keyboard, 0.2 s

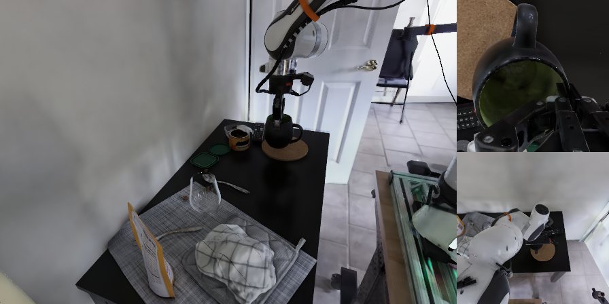R 156 401 775, -3 98 -19, -29 -19 -94, 8. Camera 545, -2 54 84, 100 3 0

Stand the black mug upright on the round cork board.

> d16 f11 w20 e2 x7
